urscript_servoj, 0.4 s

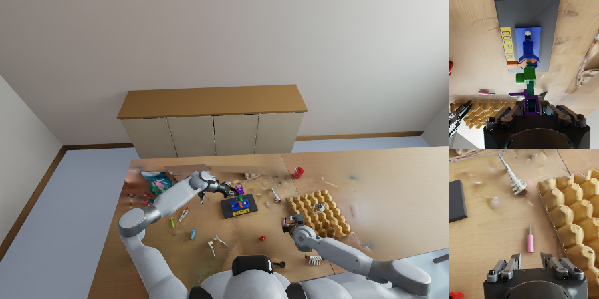R joints -14 11 -48 126 112 -17 50, 411 -299 64, 51 -4 -86, -9 -100 -1, 34. L joints -24 -51 68 -80 119 -23 -39, 574 -23 179, 15 -70 -70, 98 21 0, 22. Camera -54 53 1290, 66 -1 -75, -4 -100 -2
servoj([-0.2471, 0.1963, -0.8413, 2.1935, 1.9584, -0.2906, 0.8662]) # right
rq_move(157) # right
servoj([-0.4117, -0.8957, 1.1849, -1.3965, 2.0724, -0.4065, -0.6861]) # left
rq_move(192) # left

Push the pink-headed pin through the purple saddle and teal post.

servoj([-0.3258, 0.2369, -0.7634, 2.1562, 1.9572, -0.3051, 0.8828]) # right
rq_move(155) # right
rq_move(254) # left
